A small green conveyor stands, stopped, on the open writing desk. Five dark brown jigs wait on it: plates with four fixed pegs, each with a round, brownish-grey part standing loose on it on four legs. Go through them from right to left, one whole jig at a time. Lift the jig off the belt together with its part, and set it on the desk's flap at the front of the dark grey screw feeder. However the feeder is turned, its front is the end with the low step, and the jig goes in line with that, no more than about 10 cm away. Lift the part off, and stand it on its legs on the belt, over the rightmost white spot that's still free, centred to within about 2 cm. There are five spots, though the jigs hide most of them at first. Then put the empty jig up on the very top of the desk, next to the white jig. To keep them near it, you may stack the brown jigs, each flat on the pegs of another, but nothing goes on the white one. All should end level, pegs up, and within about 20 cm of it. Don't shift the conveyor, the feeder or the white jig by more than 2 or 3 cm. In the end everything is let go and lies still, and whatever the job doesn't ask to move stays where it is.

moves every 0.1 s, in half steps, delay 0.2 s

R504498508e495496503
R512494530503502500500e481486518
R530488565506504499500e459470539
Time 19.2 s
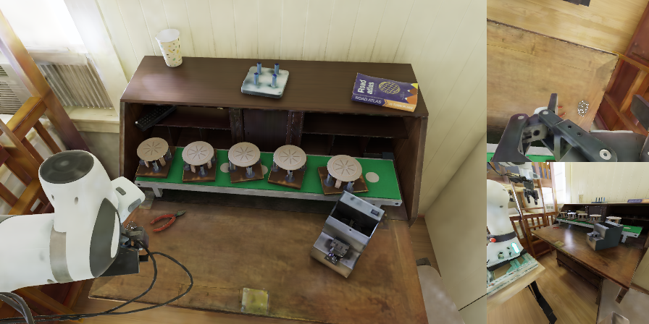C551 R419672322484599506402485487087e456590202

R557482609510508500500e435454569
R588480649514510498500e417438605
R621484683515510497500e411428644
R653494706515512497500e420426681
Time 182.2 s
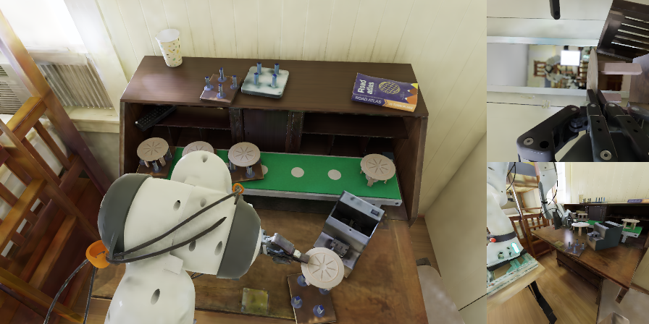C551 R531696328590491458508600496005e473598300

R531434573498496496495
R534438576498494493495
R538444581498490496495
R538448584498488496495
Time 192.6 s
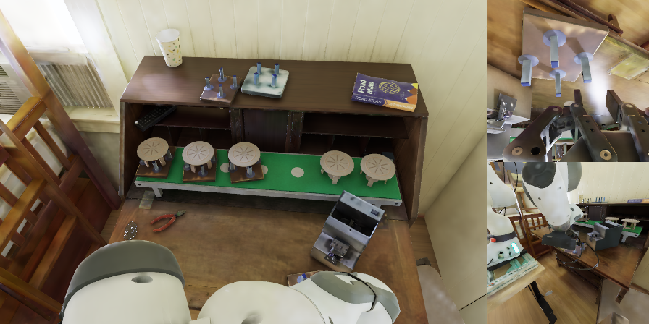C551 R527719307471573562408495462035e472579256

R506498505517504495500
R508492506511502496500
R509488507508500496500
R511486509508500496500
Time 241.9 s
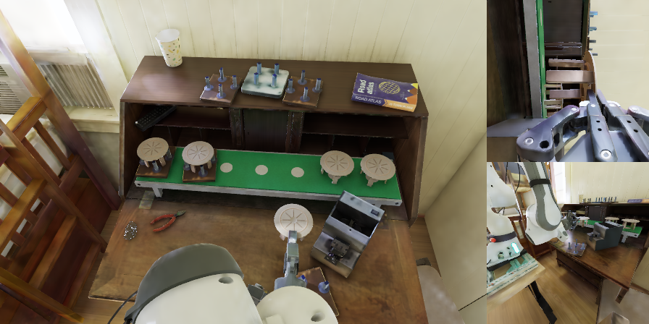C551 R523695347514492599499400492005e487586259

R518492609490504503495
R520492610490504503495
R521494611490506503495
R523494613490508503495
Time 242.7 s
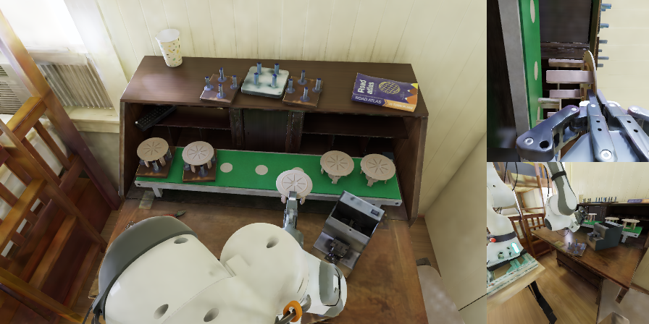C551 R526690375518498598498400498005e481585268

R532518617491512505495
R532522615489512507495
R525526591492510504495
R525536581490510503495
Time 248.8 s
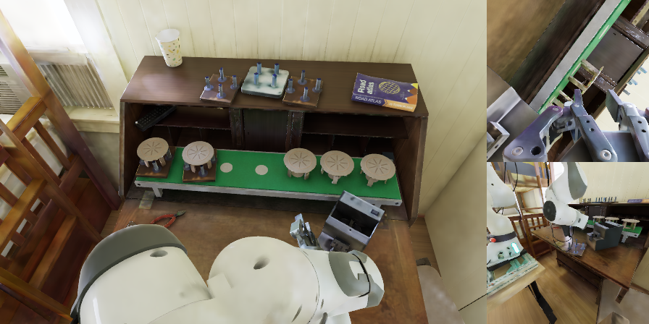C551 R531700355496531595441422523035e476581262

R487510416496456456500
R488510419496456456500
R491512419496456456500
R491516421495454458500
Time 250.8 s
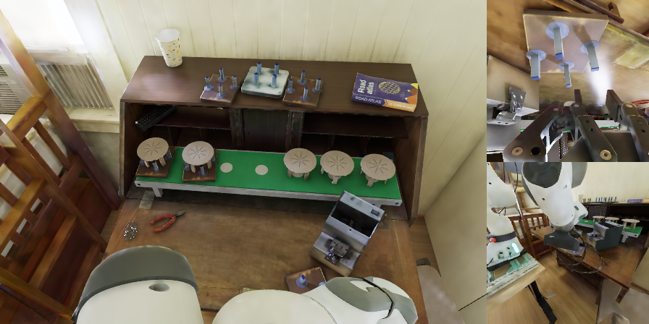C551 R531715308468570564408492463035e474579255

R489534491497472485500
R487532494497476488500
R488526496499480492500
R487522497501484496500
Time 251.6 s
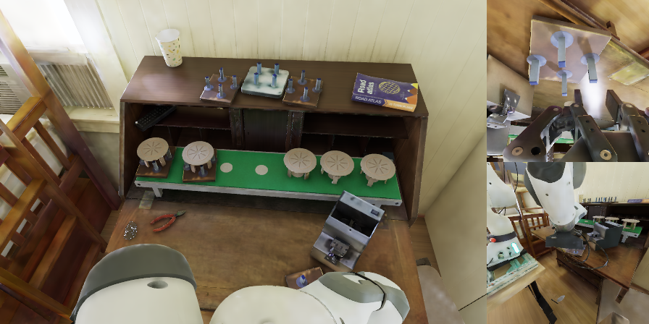C551 R531718306468574559412499453035e474579255

R496514499503492500500
R500510500
R504504498
R508498499
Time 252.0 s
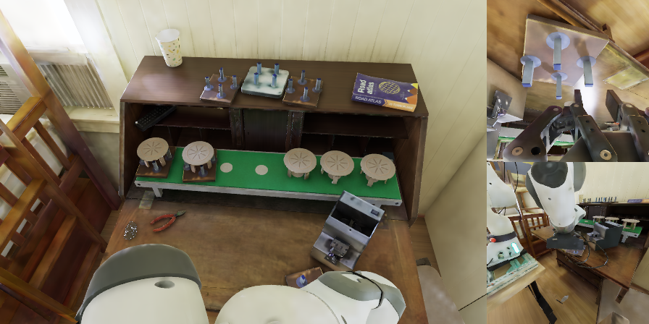C551 R529720306466574557414500449035e475580255

R509496502
R508494503
R503496505
R500496503
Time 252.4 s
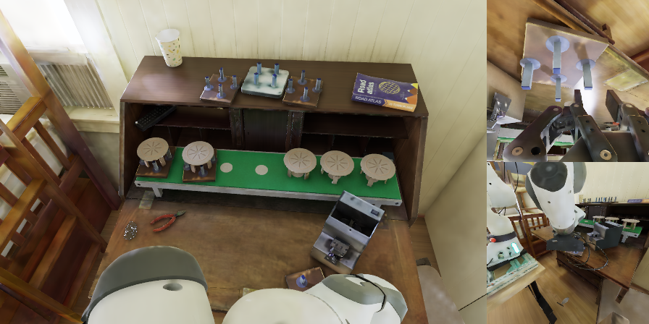C551 R529721305466574558414501449035e477580255

hold
hold
hold
hold
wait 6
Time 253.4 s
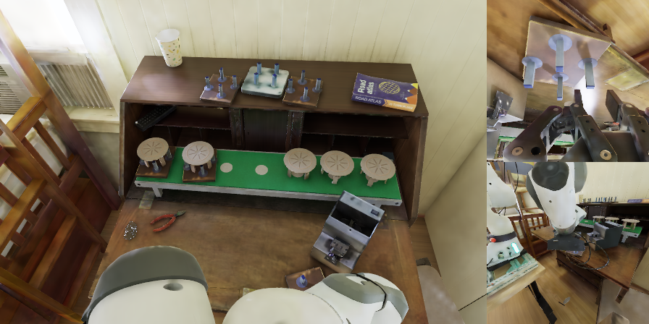C551 R530721306466574558414501448035e477580255

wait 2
R494512508497502500500
R486524517
R480536528498504499500
R475544534
R482542529
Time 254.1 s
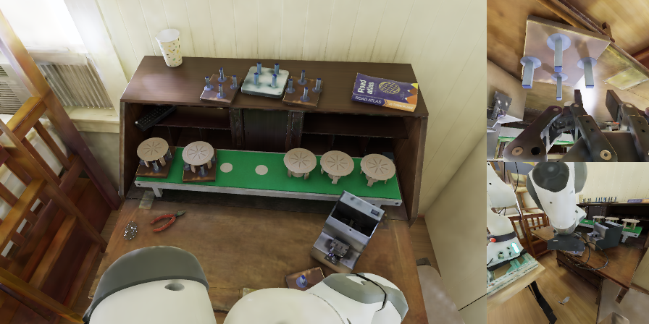C551 R529721307465573558414500449035e477581255

R483540525
R487538520499502494500
R489534517498502493500
R490534515498502493500
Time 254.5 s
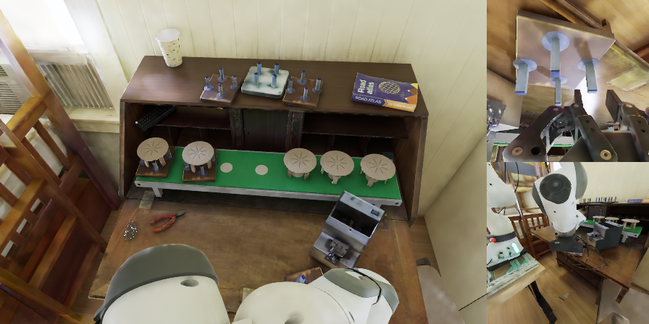C551 R526725311464573558414498450035e480582256

R490532515499500492500
R490530515499500492500
R492530514499500492500
R491526511499500492500
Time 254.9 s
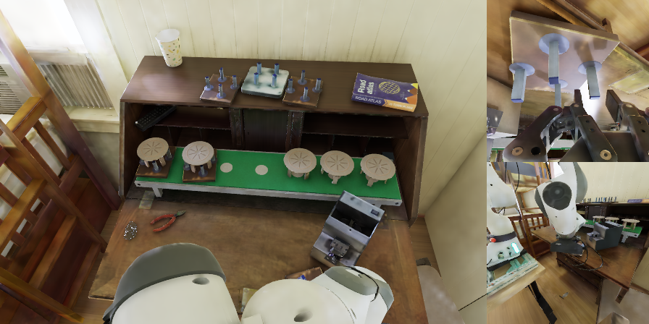C551 R525728312464573559413497450035e482583257

R494522508499500492500
R496518505499500492500
R498516503499500492500
R498514503499500492500
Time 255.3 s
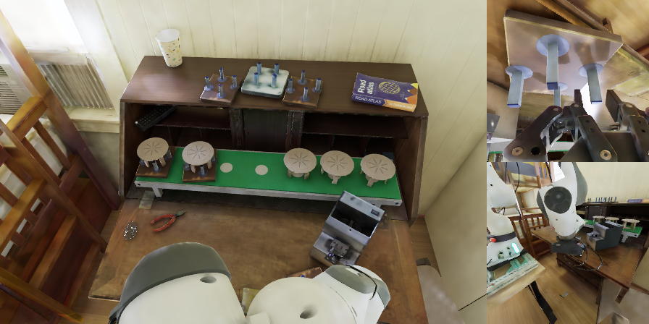C551 R524730314464573559413497451035e484584257

R498514503499500492500
R496512502498500493500
R494508501
R496504499
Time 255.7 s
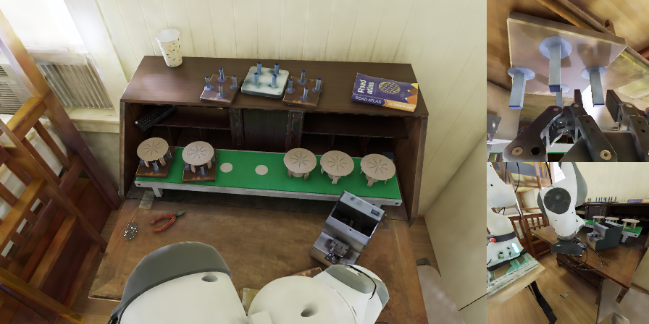C551 R525731314466573559413499451035e484584258

hold
hold
R501496498
R501496498
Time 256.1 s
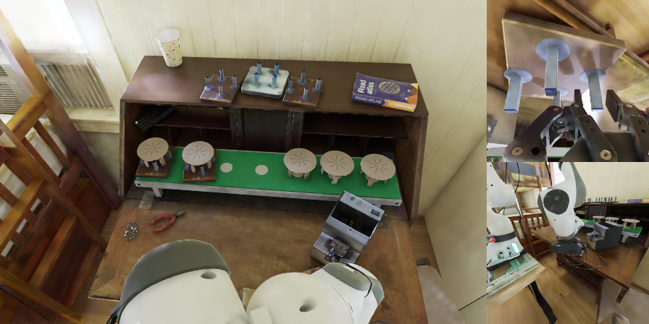C551 R524732314467574558413500451035e484584258

R501496498
R501496498
R501496498
R501496498
R501496498
R501496498500500500464
R501496498500500500464
R500496500500500500468
R500496500500500500478
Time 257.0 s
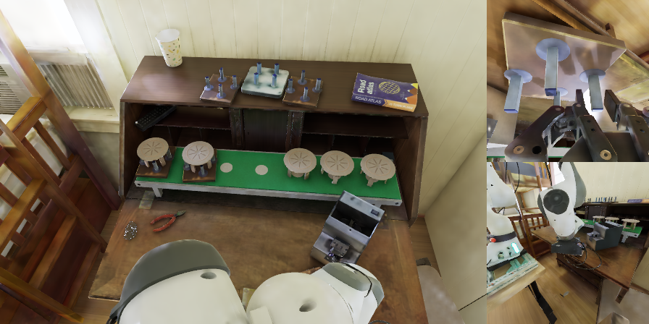C551 R524732314467574558413500451026e484584258

R504494501501500498486
R504494501501500498486
R504494501501500498486
R504494501
R504474501
R504456501
R504428501
R500404500
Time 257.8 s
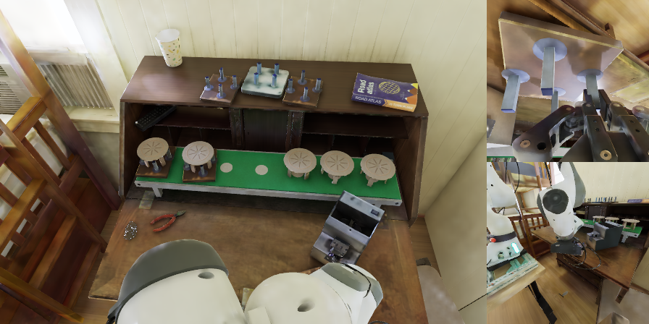C551 R524732314467575558413500451013e483583258

R494414501
R488434498
R484458498
R484474498499498507490
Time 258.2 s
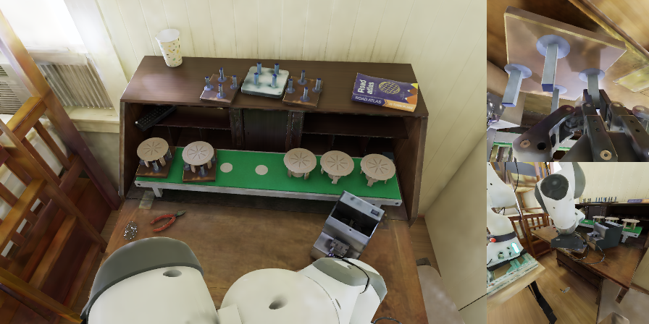C551 R526724314469575558413502451013e477581258

R486480499501498508490
R489480501501498508490
R496482502
R502484501
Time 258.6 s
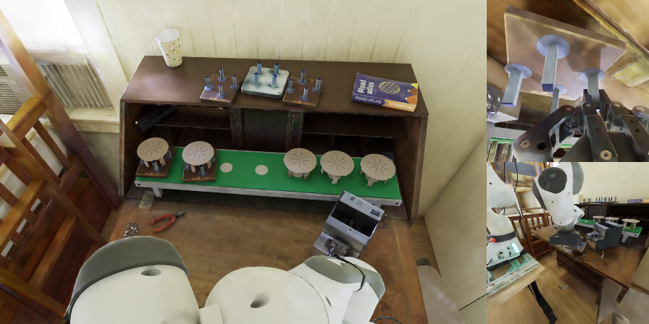C551 R524722314468575558413501451013e473579258

R503488502
R505492504
R505498504
R503502502
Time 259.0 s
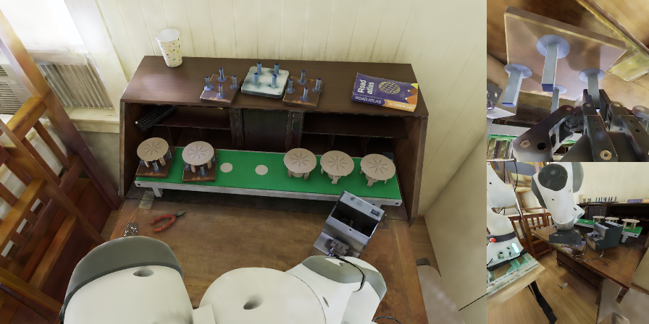C551 R523720314466574558413500450013e472579257

R503504502
R503504502
R503504502
R503504502
R502504501
R502504501
R502504501
R502504501
R499460502
R498416503
R491376505
R486346504499500494490
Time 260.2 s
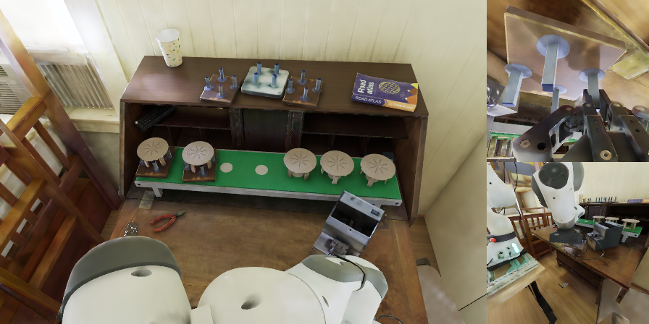C551 R524718314466574558413499450013e470579257

R474334507498498493490
R461334510498496493490
R452342515498494493490
R445352521498492493490
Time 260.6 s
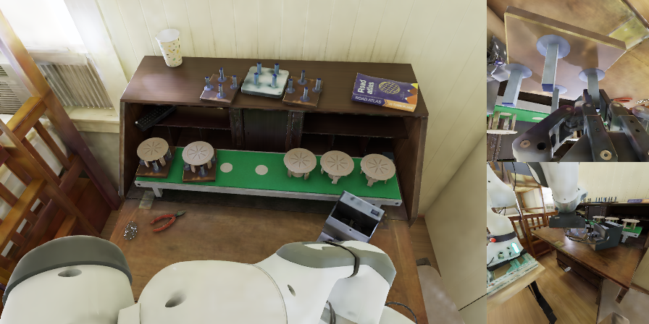C551 R523699316463573558414498448013e457576256

R440360531498490493490
R435366543499488494490
R431374555499486494490
R427380562499486494490
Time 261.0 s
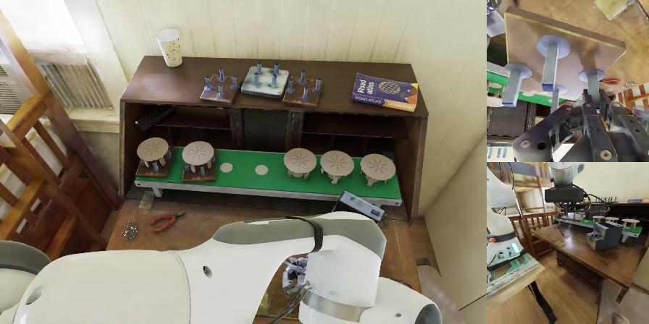C551 R515678319460573555418498443013e438575256

R426390571501486493490
R422396579501486493490e437516473
R431410581502488494490e451512474
R437422580504490495490
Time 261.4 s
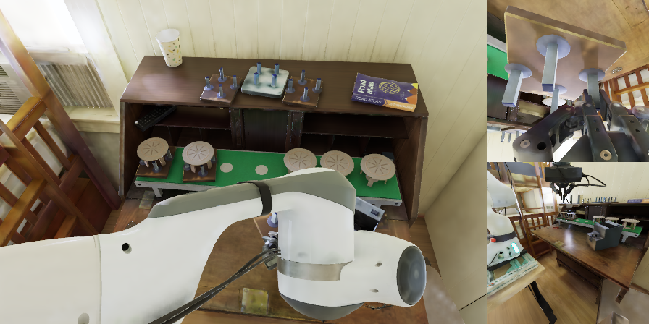C551 R503662327455574550423497436013e426577254

R446432577507492498490
R452438580508496499490
R454442586508496499490
R456442588508498499490
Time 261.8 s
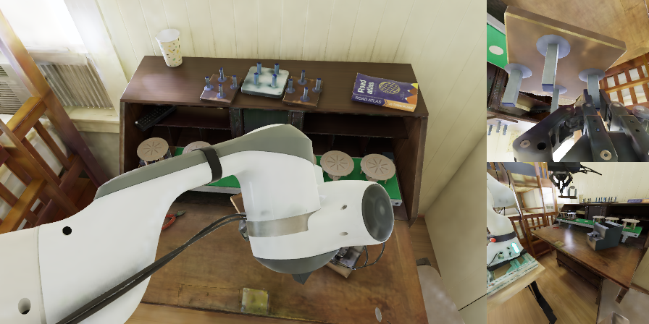C551 R492652336452576545429497430013e421579251

R454444594508498499490
R454446596510498500490
R456448598511500499490
R460452601511502499490
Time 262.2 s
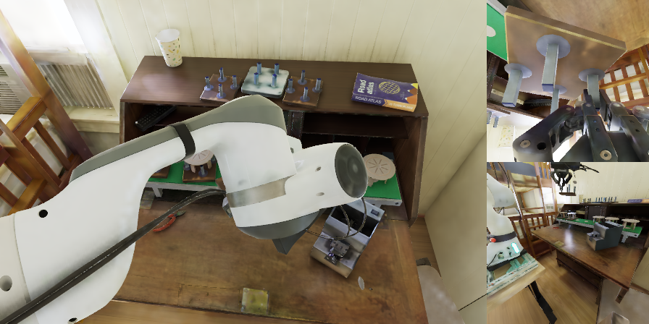C551 R484647346450576542432497427013e420579251

R464456607511504499490
R469460610511504499490
R474462617511506499490
R477464622510508500490
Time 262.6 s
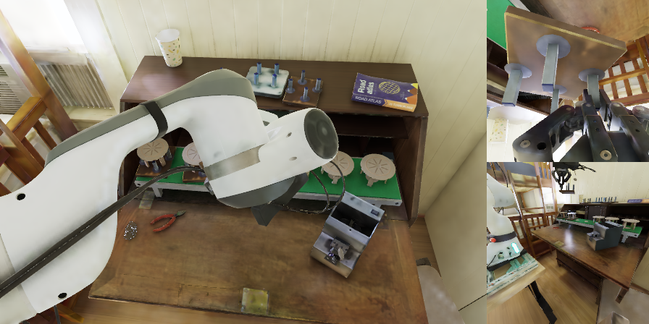C551 R474643356449576540435497424013e419580252

R479466623512508502490
R481468628512510502490e558484518
R481468630513512503490e562484521
R482468632512512504490
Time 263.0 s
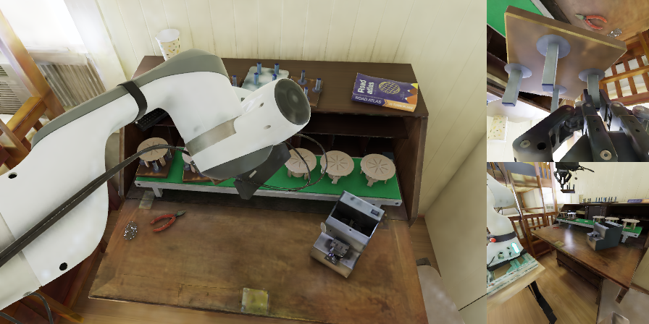C551 R467641368451577540435497424013e421579253

R484470633512514504490
R486472634512514504490
R488472634513516503490
R490472635513516503490
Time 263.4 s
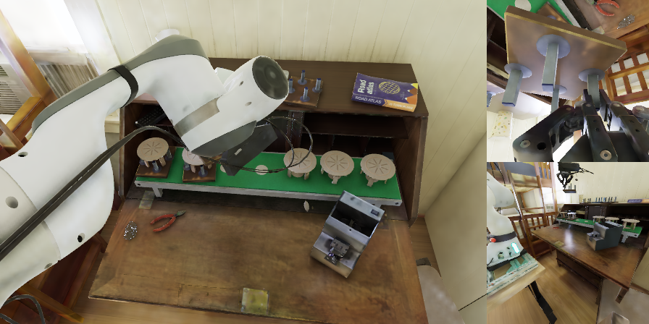C551 R462640381452577541432497426013e426578256

R493474635512518502490
R497476633510518503490
R500476635510520503490
R501476636510522503490
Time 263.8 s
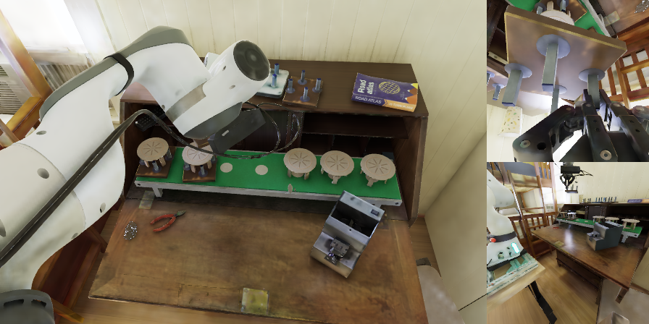C551 R457639396454577544429498430013e433577261

R504474636512522504490
R505474639513524506490
R506472640513526506490
R505472642513526506490
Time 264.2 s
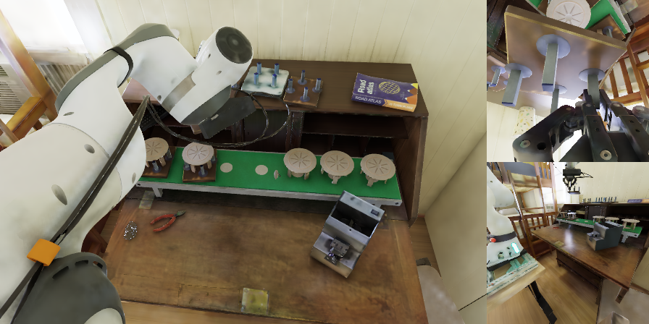C551 R455641409459578547423498436013e443577266

R502474645515526507490
R498474647517528508490
R498476647517528508490
R500480645517530508490
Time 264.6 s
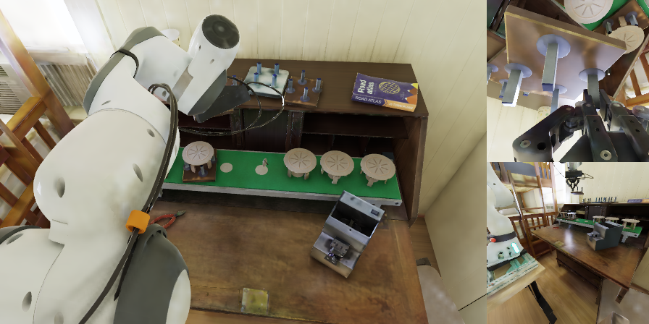C551 R456641423467579551416500445013e456579274

R502482645517530508490
R502482642515530507490
R502484642515532507490
R502486642516534505490
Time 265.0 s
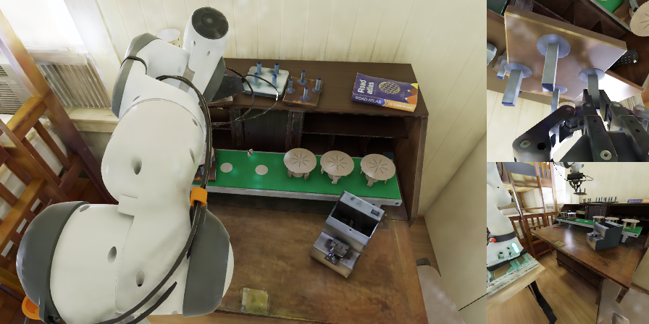C551 R457642438474579556409500458013e465585284

R501486628516530505490
R500490625516532502490
R501492624516532502490
R498490603514524501490
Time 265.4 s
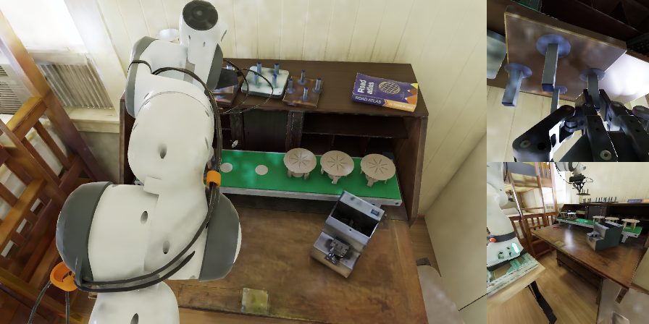C551 R459644453483579559404500473013e466592295

R495496596514524501490
R494502587513522503490
R495504580512524502490
R491504569510518500490
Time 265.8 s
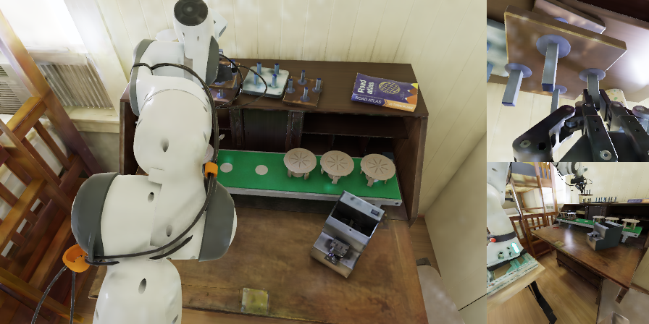C551 R462644463492578563401500488013e464599304

R485510554510510500490
R482512542508504499490
R481516531508500499490
R482516526510498497490
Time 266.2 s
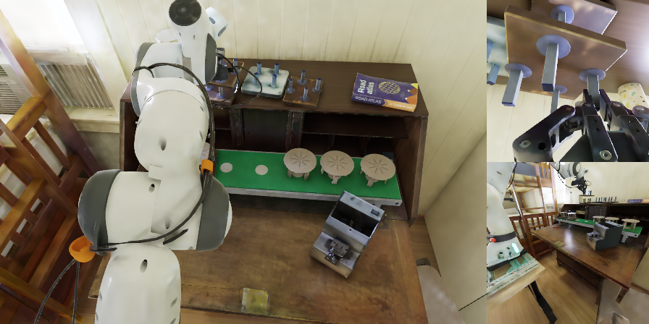C551 R463646470498577564400499498013e462604309

R480510525510496497490
R479508524510496497490
R476510524510496497490
R476510524512496497490
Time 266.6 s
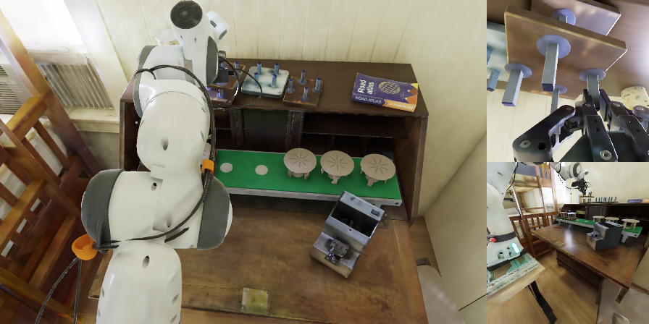C551 R464649470499578563400499500013e462605310

R476508524512496497490
R476504524512496497490
R475502521512496497490
R475498521512496497490
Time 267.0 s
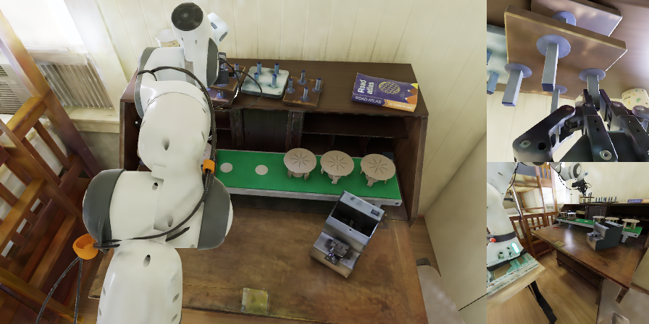C551 R464651470499578563400499499013e462606311

R475498521512496497490
R475498521512496497490
R477498520510496497490
R483498515508498499490
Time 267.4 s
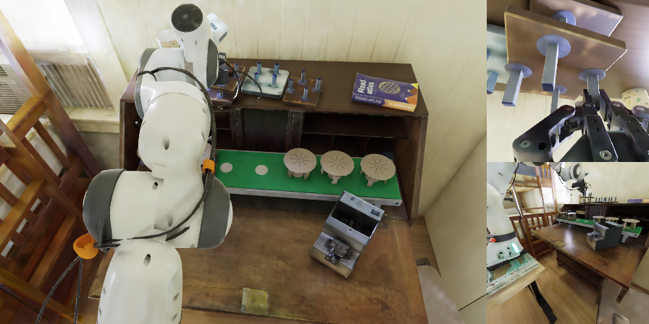C551 R463651471499577564400499499013e462606311

R493494509506500499490
R499494504
R503496500
R504496498
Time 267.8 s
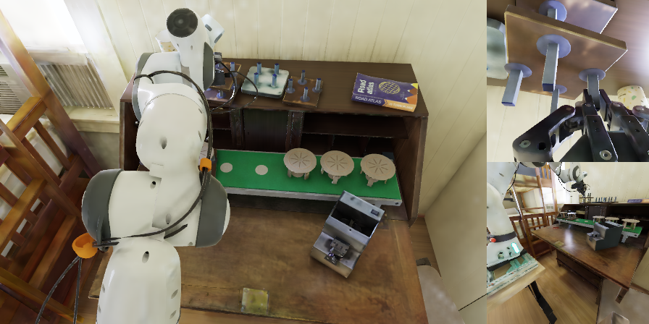C551 R460651473499575566400500498013e461607312

R504496498
R502498497
R502498497
R500498497
